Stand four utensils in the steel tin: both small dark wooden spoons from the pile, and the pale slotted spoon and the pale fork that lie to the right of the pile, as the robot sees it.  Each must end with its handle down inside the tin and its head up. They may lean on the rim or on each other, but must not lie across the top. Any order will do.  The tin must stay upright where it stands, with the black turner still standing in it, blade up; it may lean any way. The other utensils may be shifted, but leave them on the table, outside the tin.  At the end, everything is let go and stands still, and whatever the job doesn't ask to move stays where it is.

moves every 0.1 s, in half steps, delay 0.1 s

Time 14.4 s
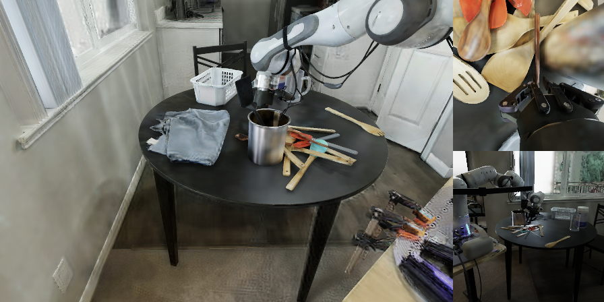C534 R532632472486591461453459421023e601520406

R477522506
R477518506
R477516506
R477516506
R477516506499502504494
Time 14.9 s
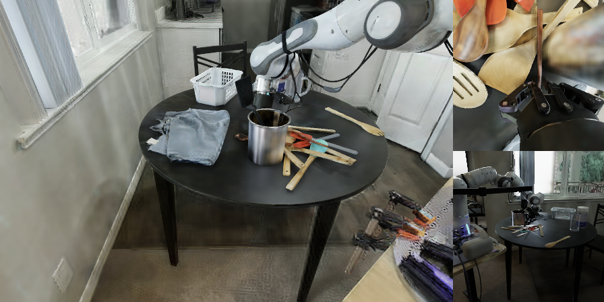C534 R532635472486591461453459421023e600522406

R477516506499502504494
R479514507499502504491
R480512505
R482510503499502504484
R483508501499502504488
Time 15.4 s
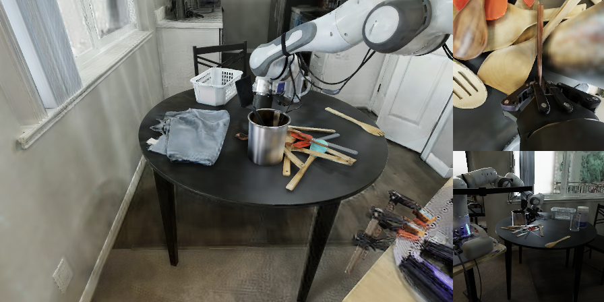C534 R531636472486591462453459421013e600524406

R485506502499502504488
R488506505499502502490
R490506505499500502490
R492506506502500501490
R494506507
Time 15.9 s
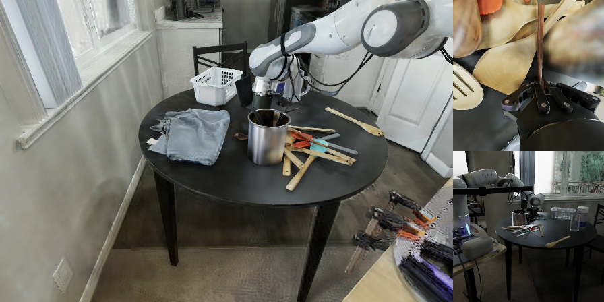C534 R530636472484590460453458422011e600525406

R496506505
R498506506
R501506504
R503500505
R503494505
R505478505
R506462508
R509434513
R512406518
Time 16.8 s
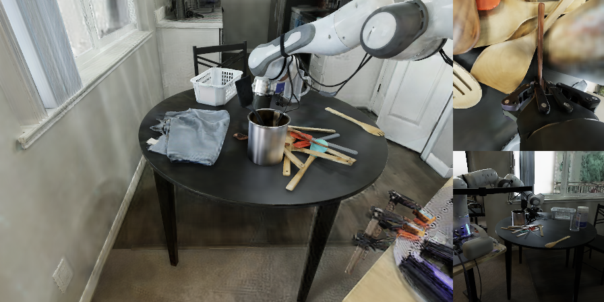C534 R529636472484590461454458422011e600526406

R515380521
R520364516
R524378511
R526396503
R526430497495504496490
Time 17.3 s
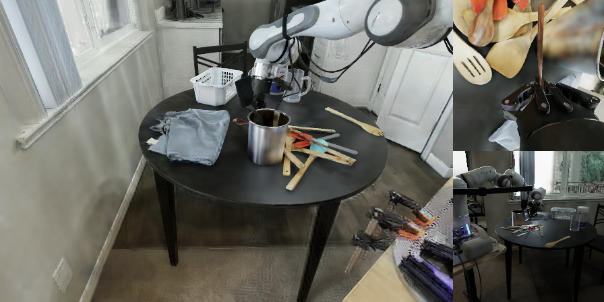C534 R528621477483591463455459420011e600519406

R524454490495504496490
R522468488495504496490
R520472489497504497490
R517470490
R517468492
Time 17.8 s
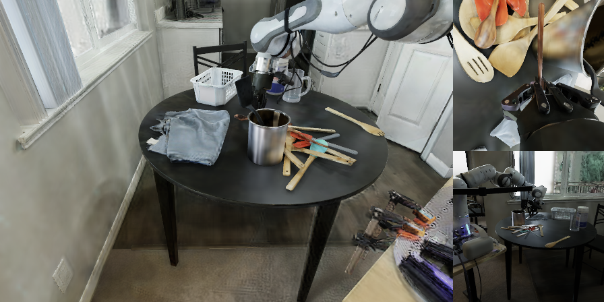C534 R529617477484591462455459421011e601516406

R517470492
R513478489
R508490486
R504504485
R499512489
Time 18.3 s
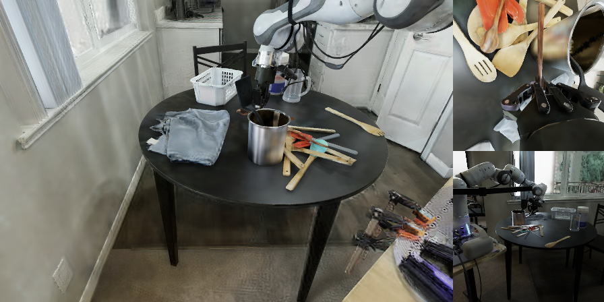C534 R532612477484591462453459422011e602511406

R497514497
R495510503
R492506506
R492502506
R492502506
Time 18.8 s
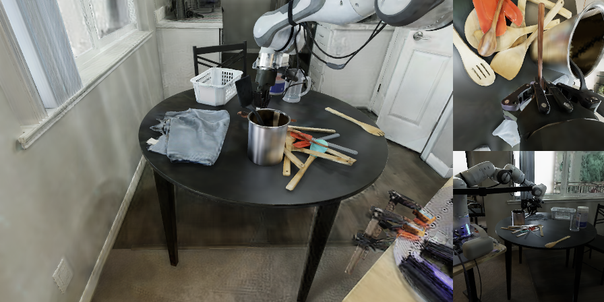C534 R532613476484591461453459422011e602510405

R493502504
R495502505
R495502505
R496502505
R496502505
R497504503
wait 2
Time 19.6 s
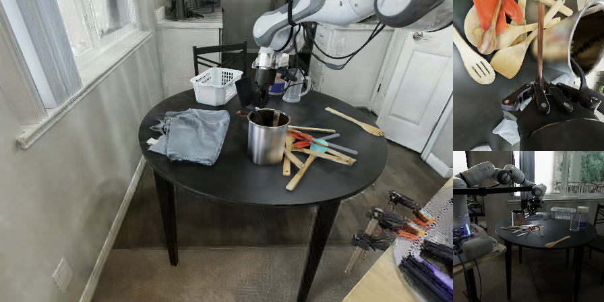C534 R531613476484591462453459422011e602511406

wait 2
R502496499
R502496499
R503498497
R503498497
R503498497
R504486499499496504490
R504472501502494509490
R504442507507490521490
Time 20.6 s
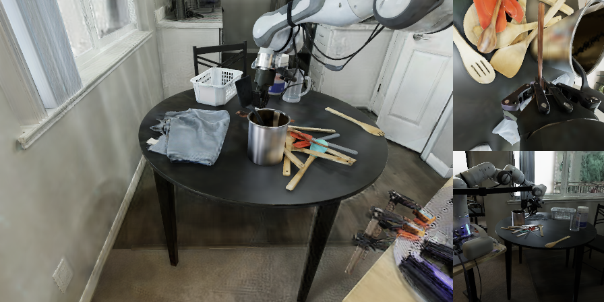C534 R531613477483591462453459422011e602511406

R506412514511484534490
R510388515513482543490
R517374513516478546490
R519372505517478549490
R517374499517476549490
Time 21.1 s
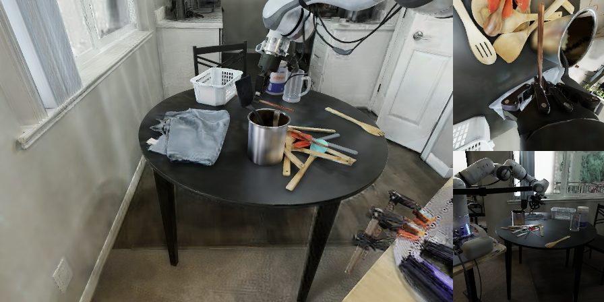C534 R529597483467588466470456415011e609501406

R513378485518476547490
R510382478520476547490
R508386465520478547490
R507388452522478546490
R508396436522478546490
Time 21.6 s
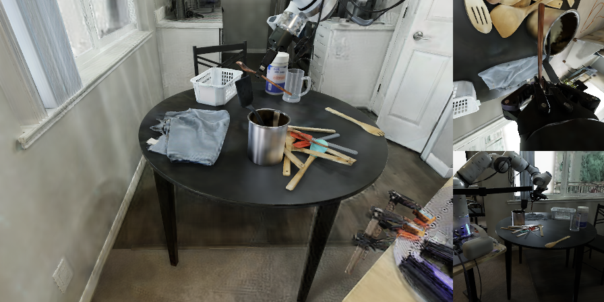C534 R529574484445577468496459409011e620487404

R508404421522480546490
R509418403523480544490
R510432391523482542490
R514454385524482540490
R516470384523484536490
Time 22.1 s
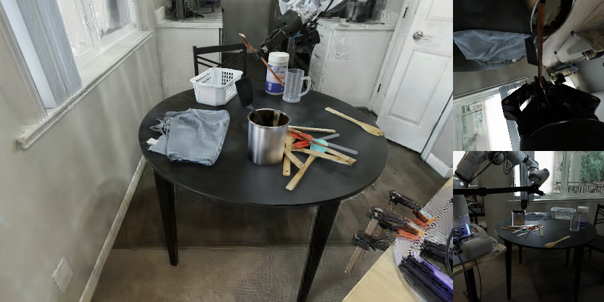C534 R525553469426557465523472407011e631473396

R519488404521490527490
R521504404521490527490
R520514402521490529490
R520518416520492524490
R524540424518494524490
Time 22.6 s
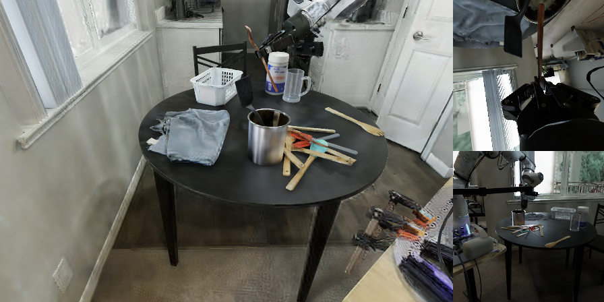C534 R524550454418543462536485408011e636466391

R527556429518494524490
R529578448516496517490
R531594465513498512490
R523578484510500507490
R521582498507502504490
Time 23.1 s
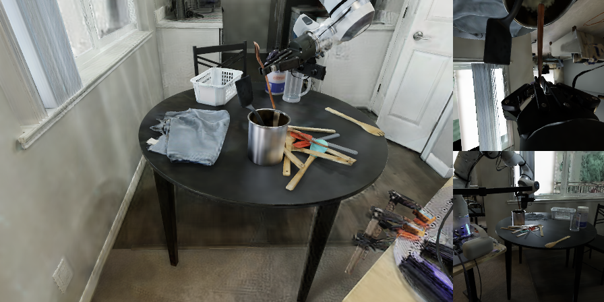C534 R527561444416535459542496409011e639467392

R522588504508504502490
R521578506508502500490
R523586507507502498490
R523594507507500498490
R519584507507500496490
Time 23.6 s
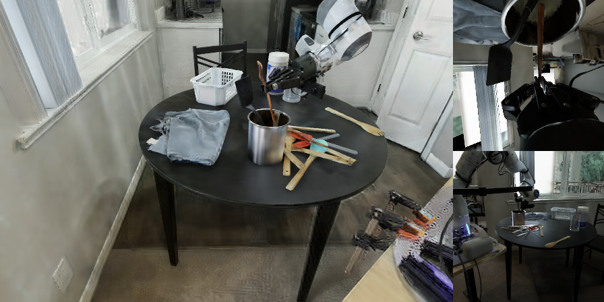C534 R530574444414532461541497409011e641474398

R517582507507498496490
R512576508509498496490
R512570510509498496490
R510558507509498496490
R510550507510498495490
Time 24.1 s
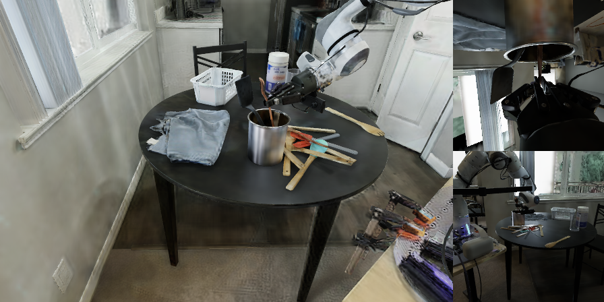C534 R532586444413532461540497408011e642481403

R509546507510498495490
R509542505510496495490
R509540505508496494490
R510538503508496494490
R510532503508498494490
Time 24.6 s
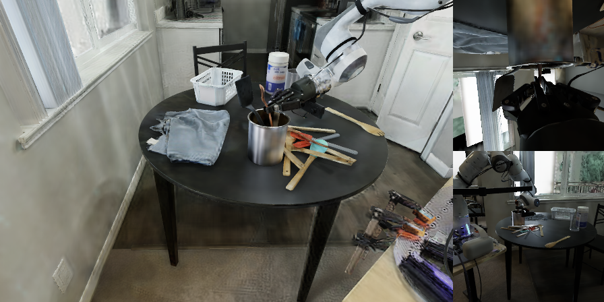C534 R533591445414532461540497408011e642485405

R510532503509498496490
R510534503510498495490
R510532503510498495490
R510528503508496494520
R508522500508496494520
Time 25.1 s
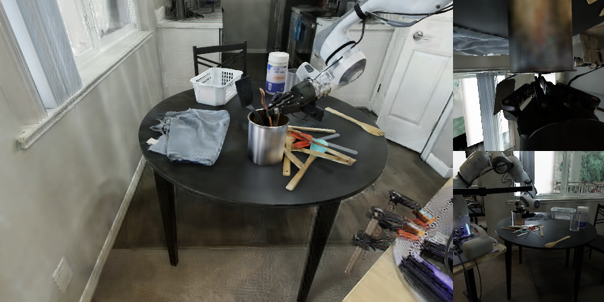C534 R533594445413532462539497408011e642486406

R508520500507496496519
R506518500507496496510
R508518500507496496500
R506514500507498496500
R504510499505498497500
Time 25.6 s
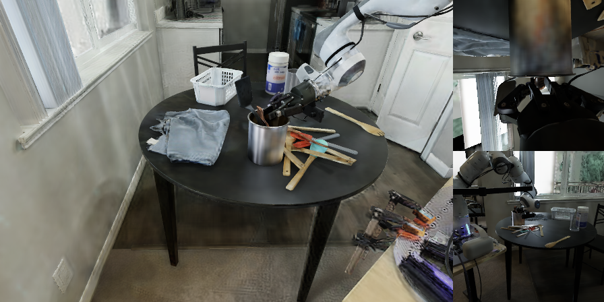C534 R534595446414533461541498409031e642487406

R502506499
hold
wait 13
R506494502500504494500
R509490505497508489500
R518482509494516477500
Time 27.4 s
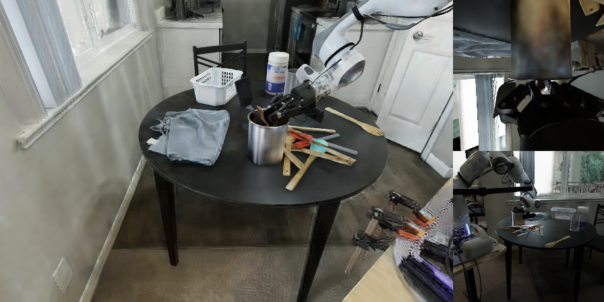C534 R534597446415536462541500409031e641486406

R526474512490522468500
R534468514486528461500
R539466515486532454500
R541468518485534452500
R541472518485534452500
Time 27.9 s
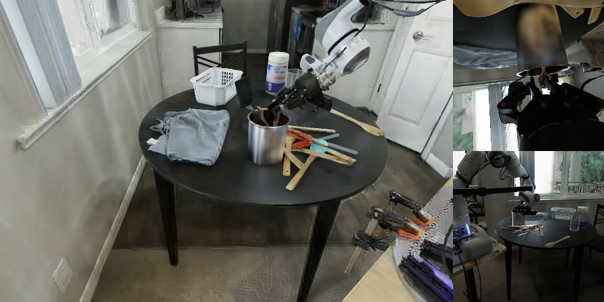C534 R539593452419550471528489405031e639477400

R542478520485534452500
R544486521485534452500
R545496523485534450500
R545502525483534451500
R543508525483534451500
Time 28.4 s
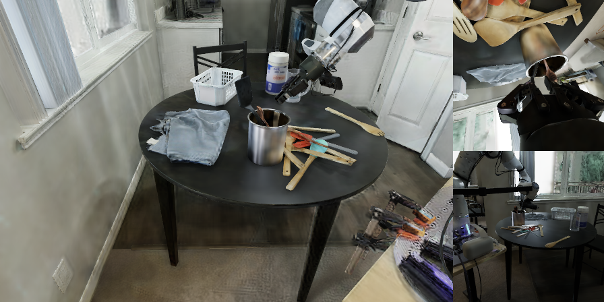C534 R546589460432571482503477403031e632467391

R542512529485534452500
R539516532484534454500
R535520537484536454500
R533526538486536454500
R533532538485536456500
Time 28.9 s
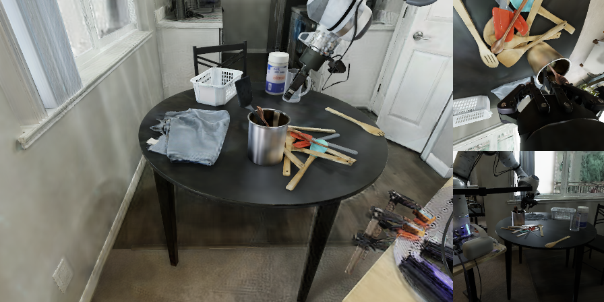C534 R555589467456589488473474407031e625464387

R532538534484534456500
R530546532482534455500
R530556532482534455500
R529562531482536455500
R527568529482536455500
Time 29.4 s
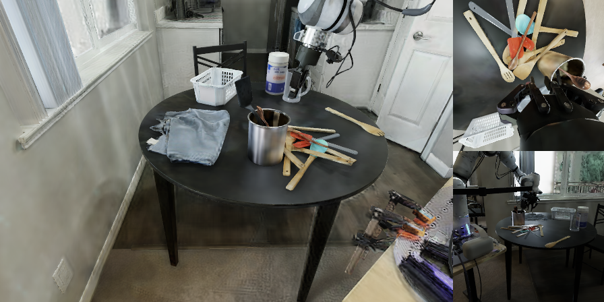C534 R561592473477597489451479416031e618467387

R528572527480534455500
R528574525480534453500
R528576525482534453500
R527582522482534453500
R526588518484532454500
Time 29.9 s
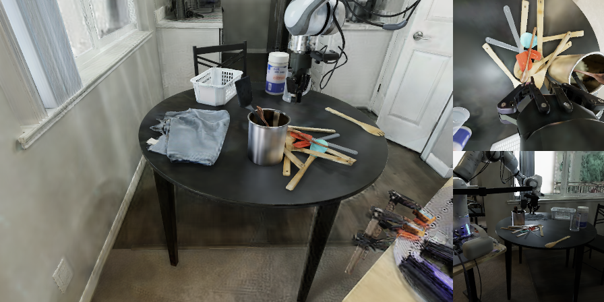C534 R567599477501599483430489429031e610476392

R521590512486526463500
R517588507489518472500
R514580502491514481500
R513570498492510485500
R514558494493508488500
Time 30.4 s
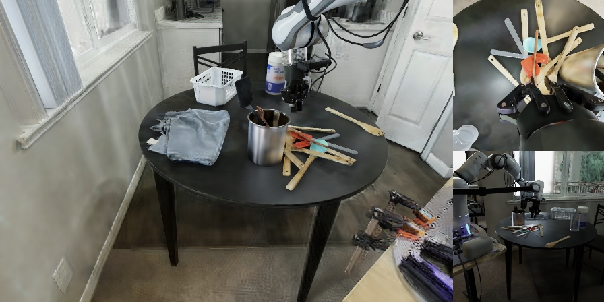C534 R569609479516596477421498439031e603488397

R511550491495506490500
R510546488494506492500
R510546486493504494500
R510548486495504495500
R510550486495504495500
